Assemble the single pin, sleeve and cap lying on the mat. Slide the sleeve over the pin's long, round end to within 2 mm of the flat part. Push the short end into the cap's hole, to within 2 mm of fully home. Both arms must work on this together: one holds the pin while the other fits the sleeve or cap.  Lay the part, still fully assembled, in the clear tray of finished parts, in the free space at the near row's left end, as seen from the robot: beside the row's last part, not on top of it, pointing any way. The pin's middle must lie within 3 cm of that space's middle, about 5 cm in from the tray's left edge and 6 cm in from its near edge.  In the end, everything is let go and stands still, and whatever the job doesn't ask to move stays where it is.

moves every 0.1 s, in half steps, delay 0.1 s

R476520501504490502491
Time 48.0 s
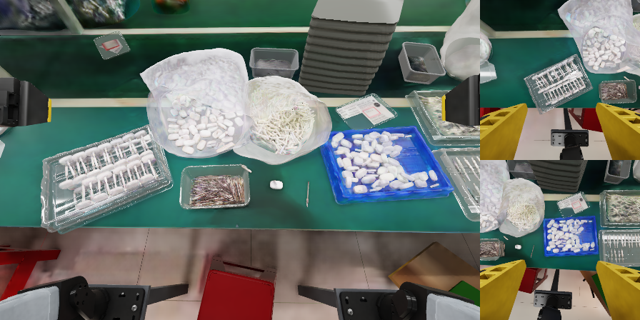C561 R586563307498588548600501502093 L409567310499590544600501501093

R452538505508478506491
R438544505512472505495
R428532510520466507490
R425524518529464508490
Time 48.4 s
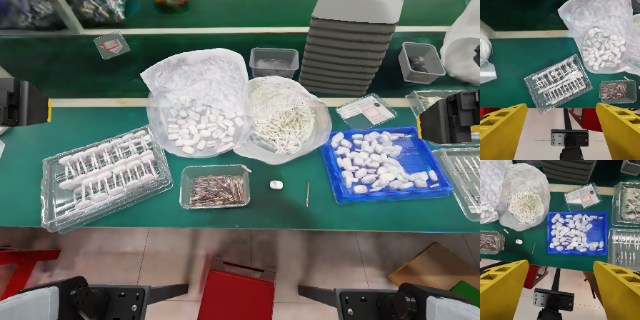C561 R580574306492589545599503512080 L409567310499590544600501501093

R427522518529464510495
R425524520527462511490
R423524524529462512490
R423522522529462512495
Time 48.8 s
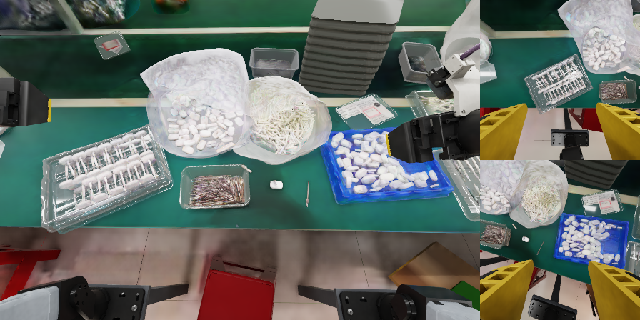C561 R569583307480586548596506529066 L409567310499590544600501501093

R421522520529462512491
R419520523529462512491
R421518520529462512495
R421520520529462514490
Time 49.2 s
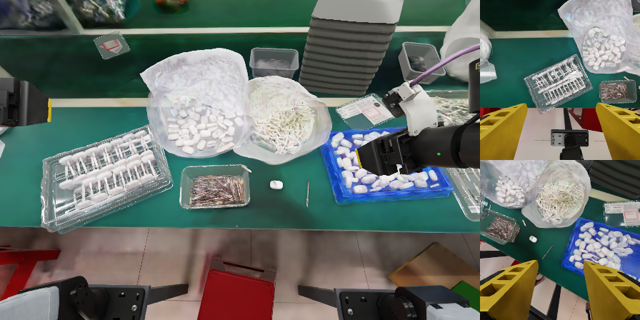C561 R559592308468582548589508545058 L409567310499590544600501501093

R419520521529462514490
R419516521529462514495
R417516521529460516491
R417520523529460516491
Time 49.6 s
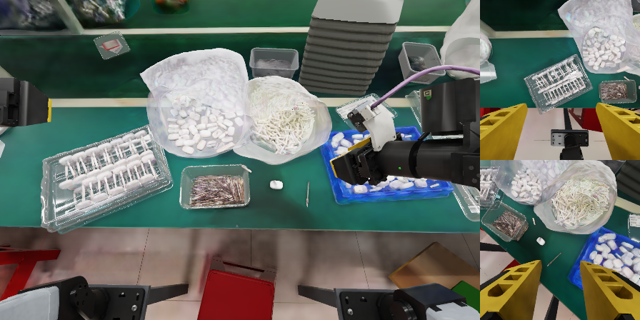C561 R548600308457577547580508560045 L409567310499590544600501501093

R419526521525462515494
R417530519525460515490
R415528521527460517491
R417526519525460517495
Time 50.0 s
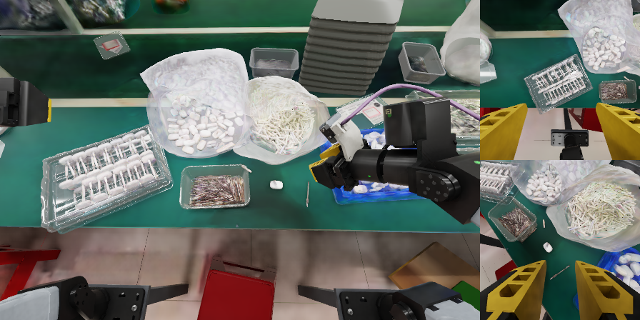C561 R538609310446572543568507573031 L409567310499590544600501501093

R417526519525460517490
R415524519527458519490
R419522517527460519495
R423526518523468517500
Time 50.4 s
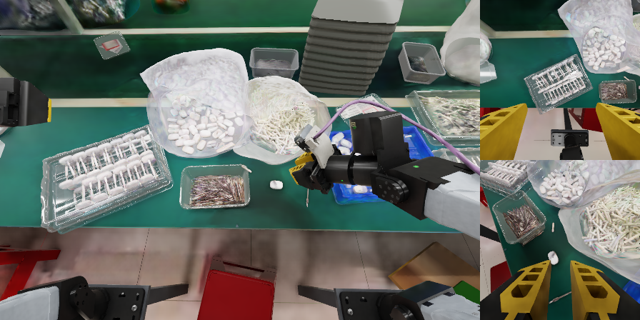C561 R526620311435567536553506585022 L409567310499590544600501501093

R429524520521476515500
R435522522519482513500
R453508517515488511500
R461504516513492509500
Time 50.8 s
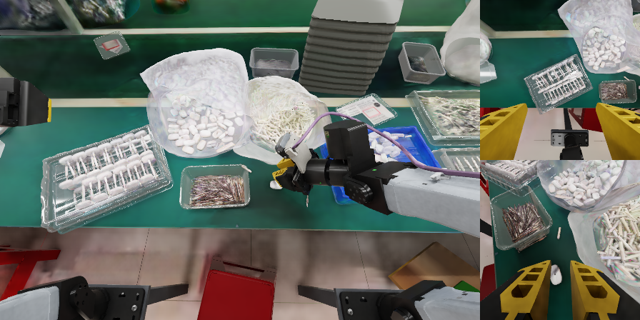C561 R519626314431564534546503589022 L409567310499590544600501501093

R465502514511494509500
R467510512506496508500
R473510512504498506500
R477506513504500506500
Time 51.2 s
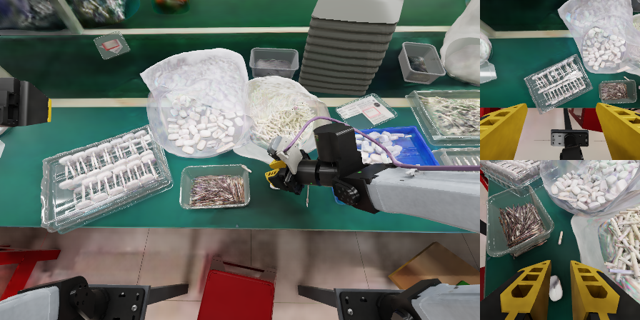C561 R516628314429562533544502590022 L409567310499590544600501501093

R479504515506500506500
R479504515506500506500
R479502515504500504500
R481502515504500504500
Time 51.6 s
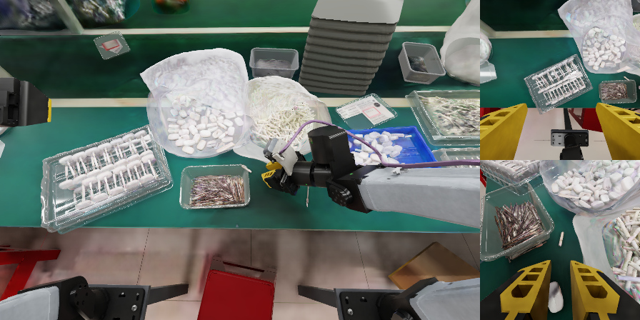C561 R514631315429562533544502590022 L409567310499590544600501501093

R483496515504502504500
R485490517506502506500
R487484517506502506500
R487486515506500506500
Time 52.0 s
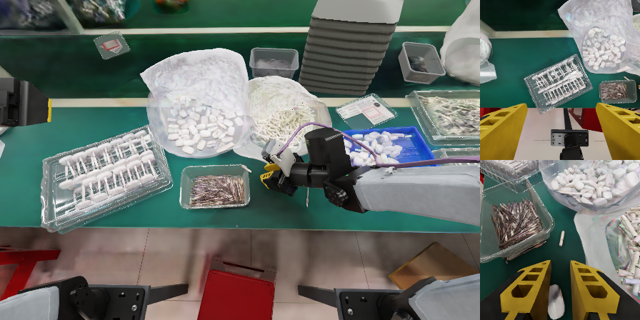C561 R513632315429562533544502590022 L409567310499590544600501501093

R489488513504500504500
R489488513
R489490511
R491490511
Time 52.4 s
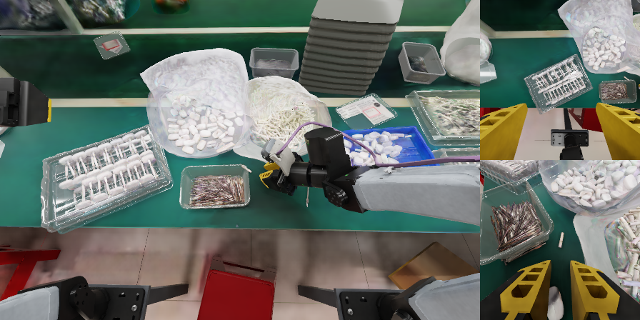C561 R513632316429561534544502590022 L409567310499590544600501501093

R494492508
R498494504
hold
hold
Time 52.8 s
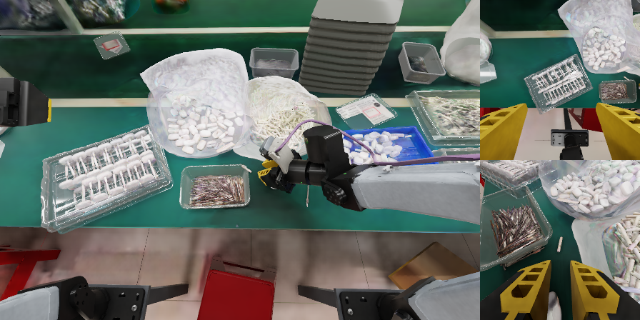C561 R512631317428560535544501590019 L409567310499590544600501501093

hold
R482508507500502500490
R469516512500504498490
R459522514498506498494
R467520516498508498500
R481510515500508498500
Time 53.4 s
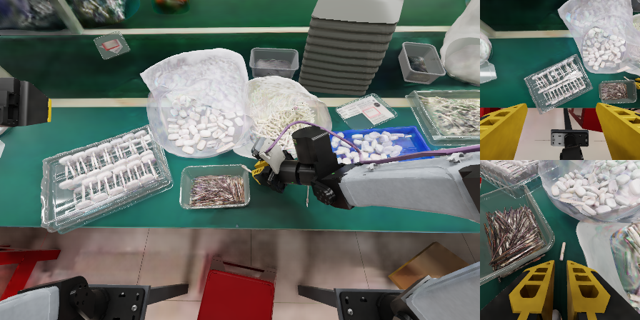C561 R506634318429561534544502590012 L409567310499590544600501501093

R489508515502506498500
R493508510
R490512507
R488512505
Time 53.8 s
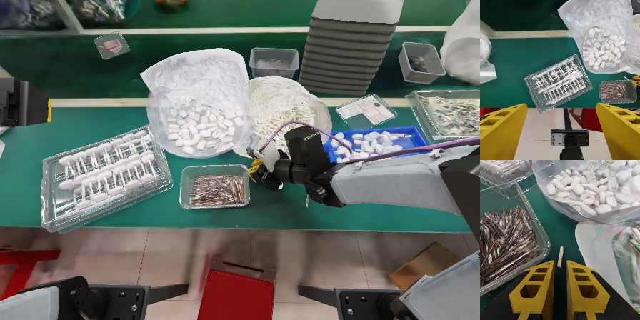C561 R505636320431563536547501588012 L409567310499590544600501501093

R486512503
R484510503
R488506505
R490502505
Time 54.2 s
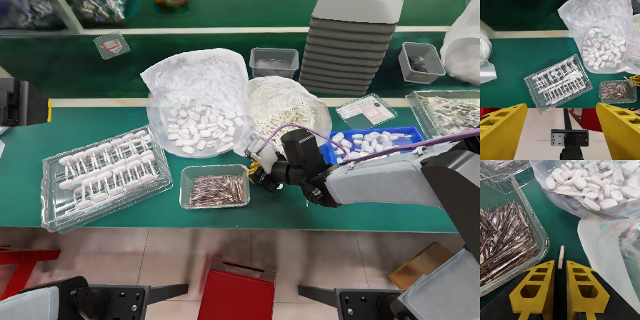C561 R504638319431563536547501588011 L409567310499590544600501501093

R492502504
R494504504
R494504502
R496504502
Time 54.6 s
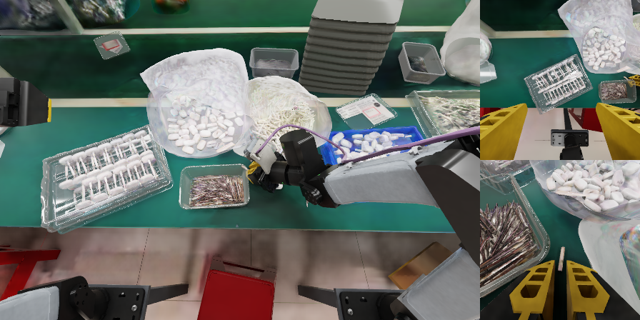C561 R504638320431562536547501588011 L409567310499590544600501501093

R496504502
R496504502
R496504502
R498504502
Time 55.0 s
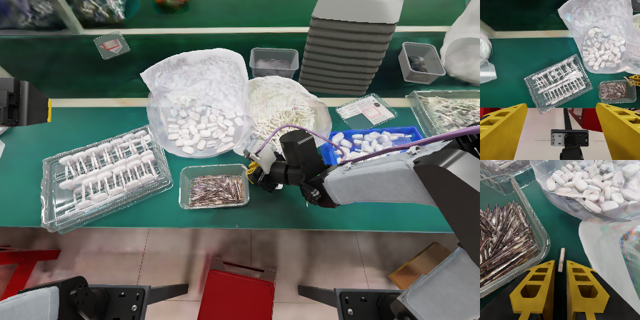C561 R503638320430562536546500589011 L409567310499590544600501501093

R500504500
R502504500
R502504500
R502504500
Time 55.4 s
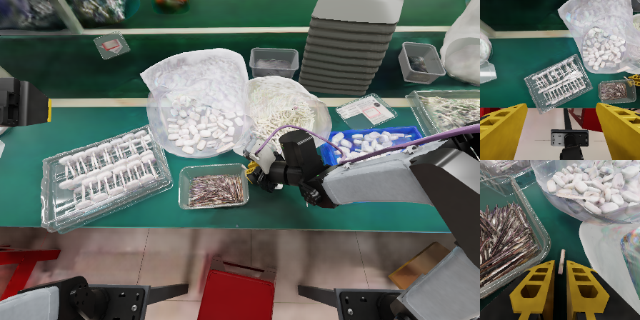C561 R503638320430561536546500589009 L409567310499590544600501501093

R502504500
R502504500
R502504498
R502504498498500500495
R502504498498500500495
R504504498498500500495
R506504496498500498495
R506504496498502498495
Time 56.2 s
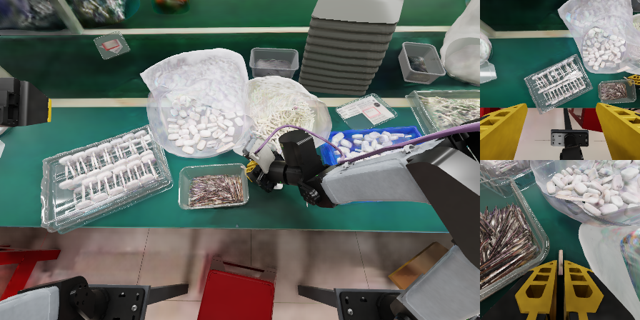C561 R502638320429560537546500589005 L409567310499590544600501501093

R506504496498502498495
R506504496498500498506
R504504494
R504504494
R504504494
R504504496
R504504494
R504504494
R504504494
R504504496
R504504496
R504504494
R504504494
R504504494
R517486487
R531468478
R544460459498492498500
R552454455502486502500
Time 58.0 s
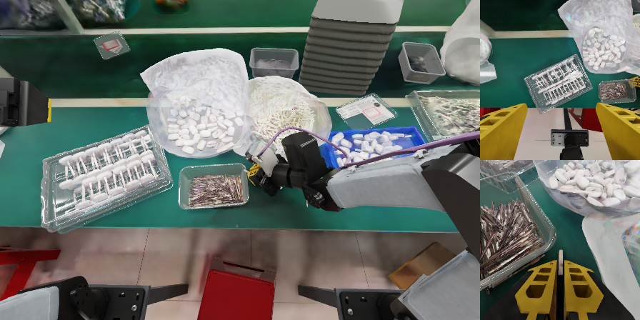C561 R509637314432565534547503588005 L409567310499590544600501501093

R530458470506484506500
R522462463509476510500
R517466453511468511500
R525466445511466511500
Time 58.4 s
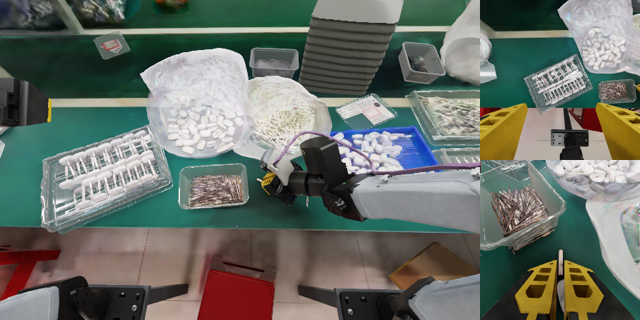C561 R515636308431566529542503591005 L409567310499590544600501501093

R527470438511462511500
R523472441509460512500
R519476445509462512500
R508476461507470512500
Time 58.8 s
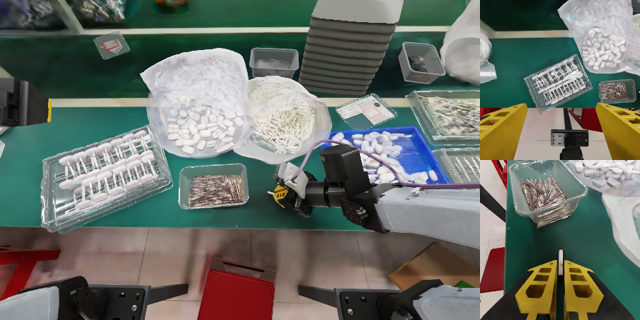C561 R523636298427566518528504596005 L409567310499590544600501501093

R504482468509476512500
R499480478511482513500
R501482482511486513500
R498478492511488513500
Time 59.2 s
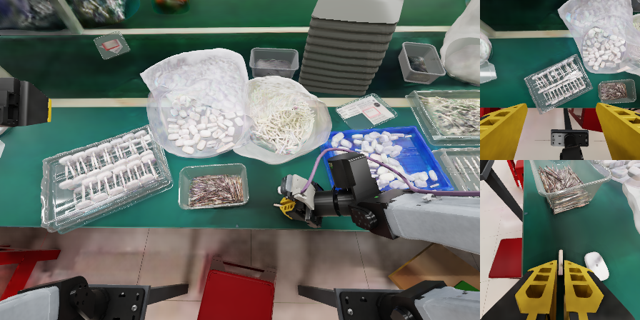C561 R525638292426566513522505597005 L409567310499590544600501501093

R494478498513490513500
R492484500511492511500
R494488498511494511500
R494492498509494512500
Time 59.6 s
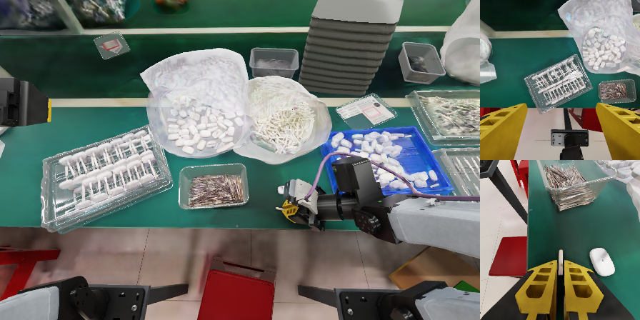C561 R526638291425565514521503598005 L409567310499590544600501501093

R496494498507494510500
R494494498504494508500
R494494500502494508500
R494494500502496508500
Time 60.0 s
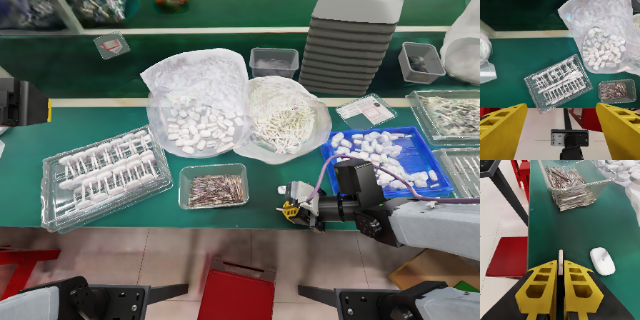C561 R526638291424564514520502598005 L409567310499590544600501501093

R494494500502496508500
R492494500502496508500
R492494500500496506500
R492494500500496506500
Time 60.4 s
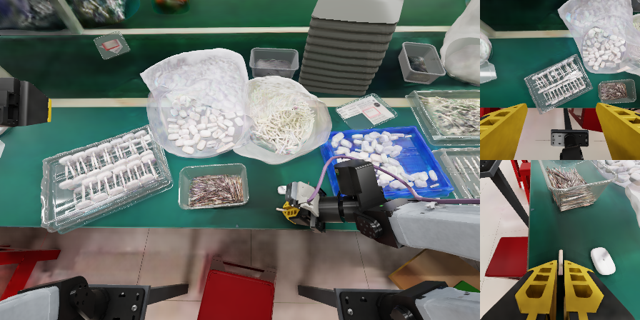C561 R526638290423563514519502598005 L409567310499590544600501501093

R494494504502496504500
R496494506
R496494506
R498494508
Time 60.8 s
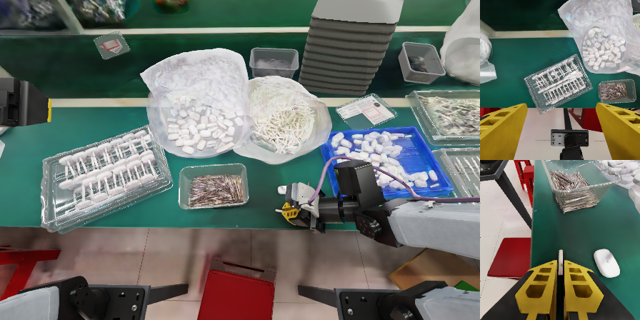C561 R525638290422562512518503598005 L409567310499590544600501501093

R498494508
R498494508
R498494508502502502514
R498494508502502502510
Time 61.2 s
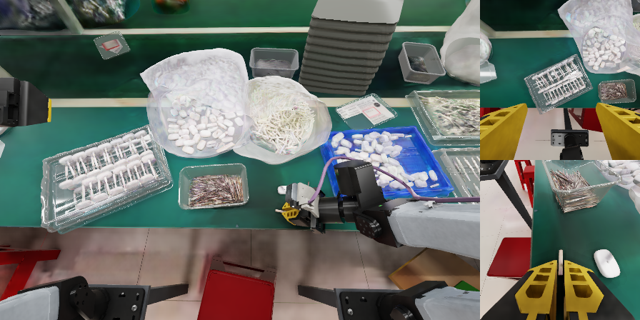C561 R525638290422562512518502598009 L409567310499590544600501501093

R498496508502502502505
R498496508
R498496508
R498496506
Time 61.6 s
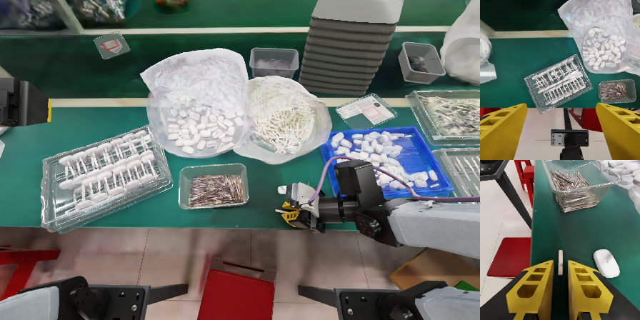C561 R525638290422561513518502598015 L409567310499590544600501501093

R498496506
R498496504
R498496504
hold
hold
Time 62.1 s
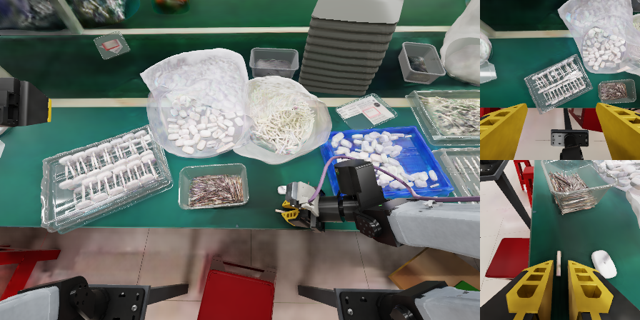C561 R525637291422561513518502598015 L409567310499590544600501501093

hold
R500472500 L522512497500516500495
R500446500 L542524494500534498495
R506442502498514498500 L562534491502548498492
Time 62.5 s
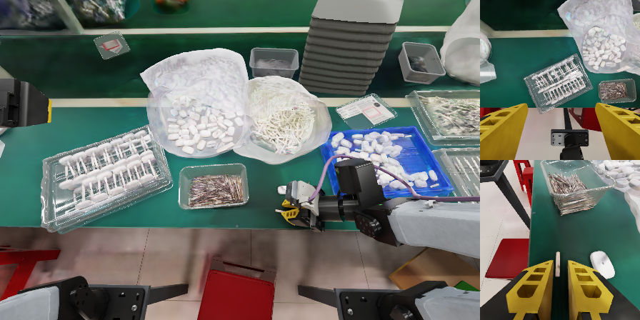C561 R525634292422560514518500598015 L411570309501591542600501497089

R512456497492530494500 L574528490508558496494
R521488489481544491504 L578520492512562495492
R527508486477554487500 L578518494514564495495
R531520484475558487505 L578520494512564495492
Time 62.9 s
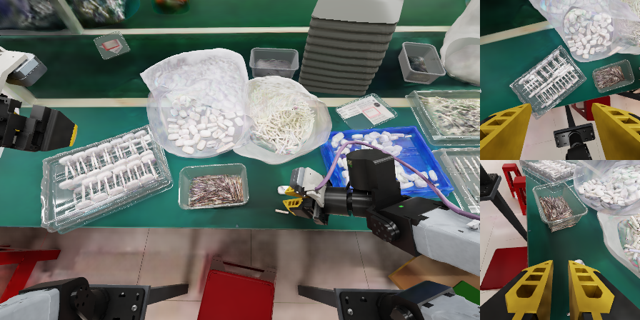C561 R525625294424559527533499594018 L420576307513591539596499472079

R534520492477562487500 L578524494512564493494
R536518498479564487505 L580522492512564493492
R538518500481566487500 L580522492512564493494
R542520502481566487500 L580522490512566491492
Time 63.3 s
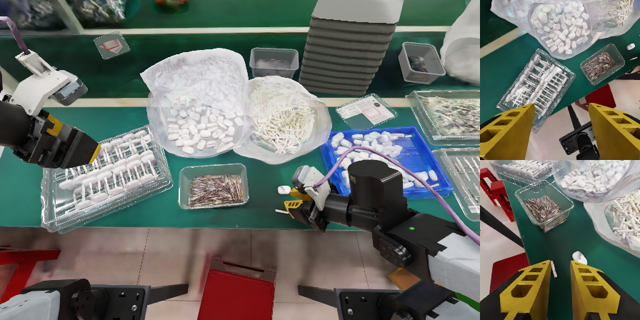C561 R527623294434562542556504583024 L431583305525591533584497445068

R546524501483568485500 L579522488512564491494
R550526503483568485505 L577524488512564491492
R550526505485568485505 L579526488510564491495
R553522509489570487500 L577528488507564490492
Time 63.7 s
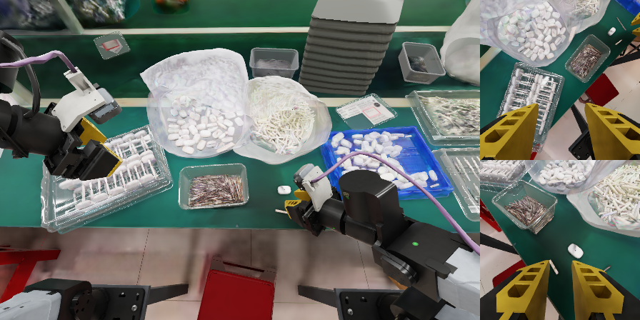C561 R530625293451569553578508562028 L442588303536590526561498421057

R551514513491570486500 L577532488505564490494
R549510515493570486500 L579538488503564490492
R549508519495570486500 L579538486503564490495
R549514517495568486500 L579536486503564490492
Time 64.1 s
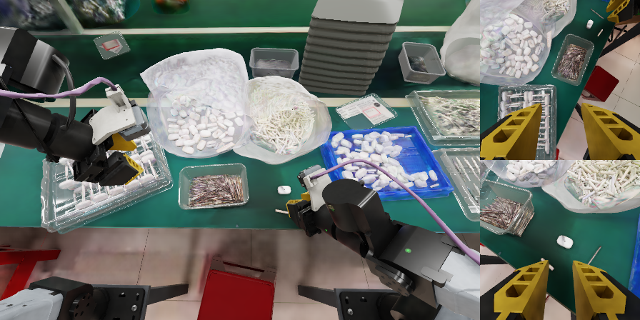C561 R532626294467573559591509540028 L452593302543589516539498408049

R553516515495568484500 L577536484503562490494
R547510511499552486500 L555524487501546490500
R545508510501548486500 L551522485499542490495
R542508506501544486500 L547520485499540490495
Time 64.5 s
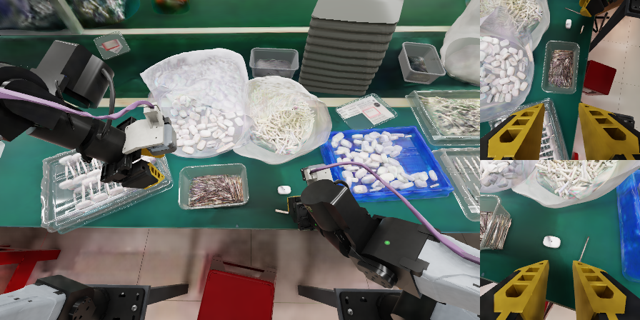C561 R536629296484577562598507516028 L460598301546588506516499401041

R540510506499542486500 L551522483500542492500
R534504504501532486500 L541514484500532492500
R534502502503528486500 L535508486500526492494
R532502500503526484500 L531506486497524490494
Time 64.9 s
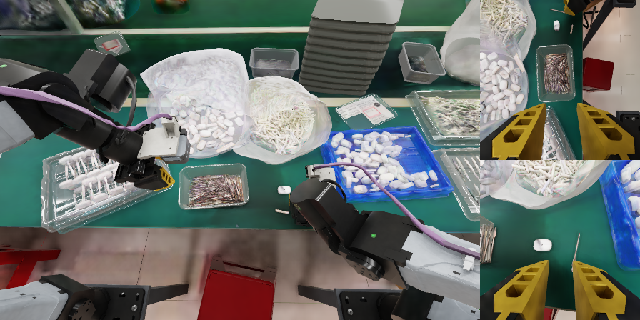C561 R537630297494578562600507500028 L465601300547588500501500400036

R532502500503524484500 L533510486495524490500
R532502500503522484500 L531508488496524492500
R532500498503520484500 L531504488498522492500
R532502498501520484500 L531500488498522492500
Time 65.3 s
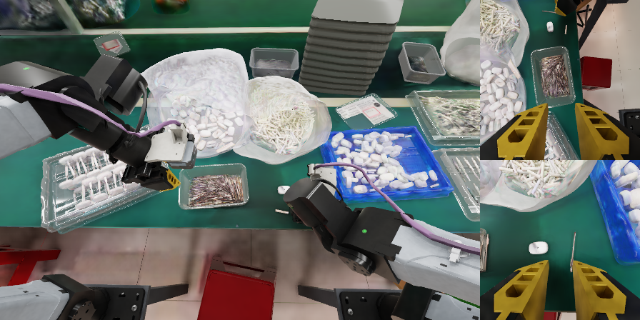C561 R538631297500579561599506491028 L467604299547588495492498400033

R532500498501518482500 L532498490497520490500
R530500498503514482500 L528496492497516490500
R530498496503510482500 L522492493499512490500
R528498496503508484500 L520488493499510490500
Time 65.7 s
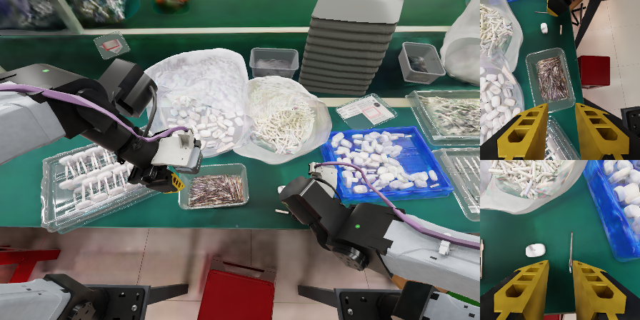C561 R539631297504580560599506485028 L469605298547588492487498401033

R526496497505506484500 L518488493498508492500
R524496497505504484500 L518488491498508492500
R522496497503504484500 L516488491498508492500
R518498499503502488500 L514490493498506492500
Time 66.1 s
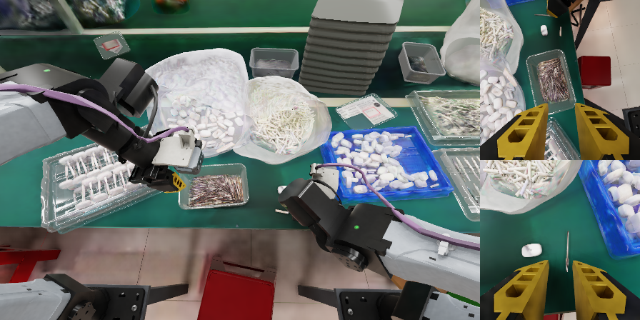C561 R541631297508579561599502484028 L470605298548587492485500401033

R512498501502502492500 L508494496498504494500
R506500500 L504498496
hold
hold
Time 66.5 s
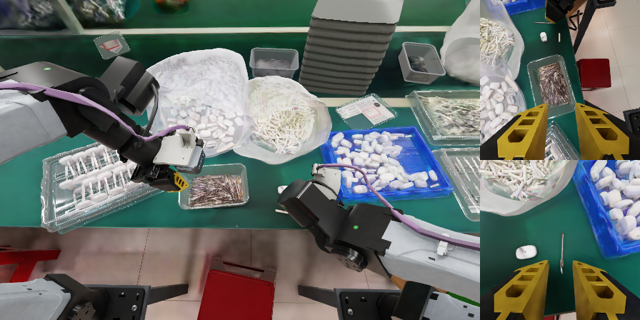C561 R542631297512578562598499483028 L472604298551586491483500401033

hold
hold
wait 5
R500512502500502502495
R502522504500504502495
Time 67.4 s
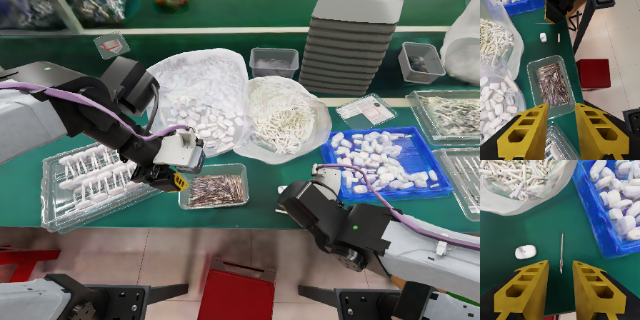C561 R542632297512578561598498483025 L472604298551586491483499401033

R504522502500504502492
R502520504502504504492
R502520504504504506492
R504524502502504504495
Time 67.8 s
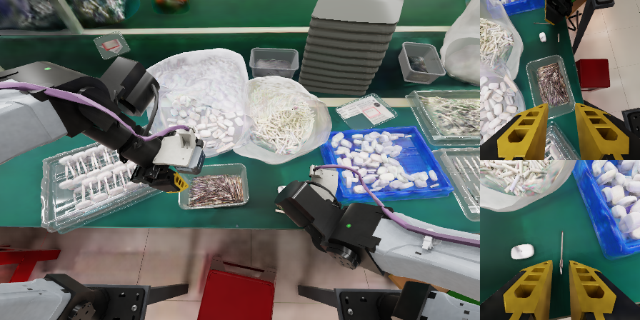C561 R542633297513578561598498482016 L471604298550586490483499401033

R506526500
R506524500
R508522500
R508522500
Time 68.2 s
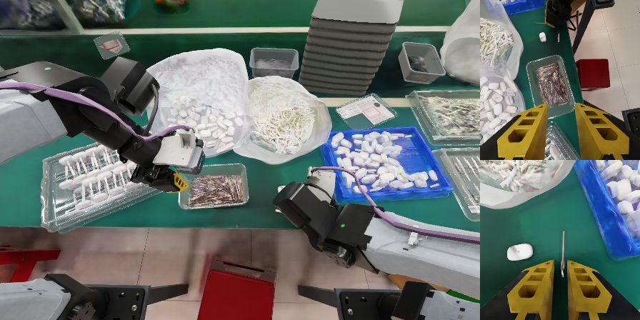C561 R542636297513579560598497482014 L471604298550586490483499401033

R508516500
R506512500
R508510500
R508510498
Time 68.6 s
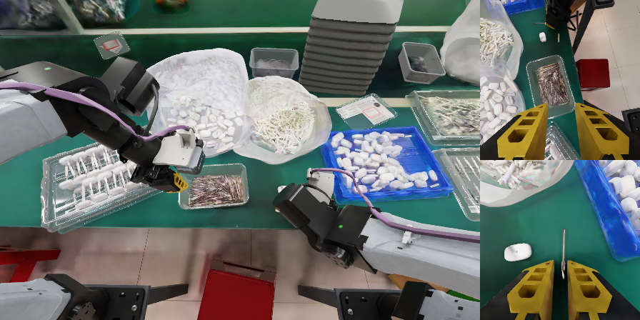C561 R541637297513578561598498482014 L471604298550586490483499401033

R508510498
R510510495
R508508498
R504504500
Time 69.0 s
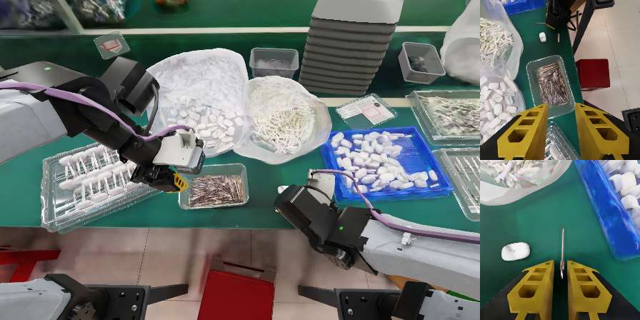C561 R542638297512578561598499482014 L471604298550586490483499401033

R502504500
R504504498
R504504498
R504504498
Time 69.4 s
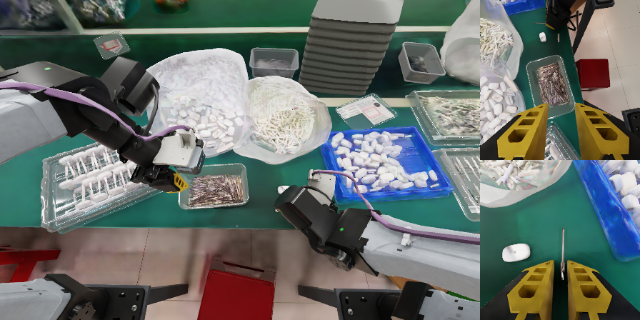C561 R542638297512578562598500481014 L471604298550586490483499401033

R504504498
R504504498
R504502498
R504502496
R504504496
R502502496498500498486
R502502496498500498486
R502502496
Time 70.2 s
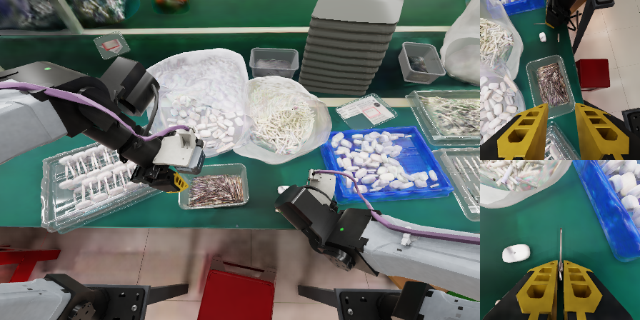C561 R542638297512577562598500481004 L471604298550586490483499401033

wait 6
R504476498 L522508495
R506448496 L546518491
R516422491498496500497 L561524489
R518400497502494506497 L566530492
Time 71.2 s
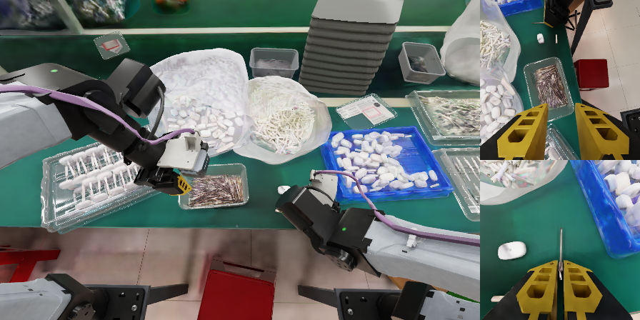C561 R544635295514579559598496481004 L476604295549586489480499402033

R514406503506494508497 L548530499500494500500
R510432499501480512497 L550532501500492500500
R506454496497466516497 L558534499500492500500
R504462494495456524497 L570538494500494498500
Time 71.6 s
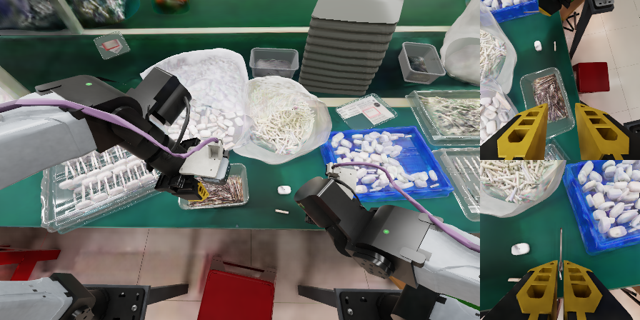C561 R548625294508581559599502484004 L484607293549587488480498402033

R499472490495448526497 L574540494502494498500
R491478486495440526497 L572538498502492498500
R483478485497436526497 L574536498504492498500
R479474485500434528497 L574536500504492498500
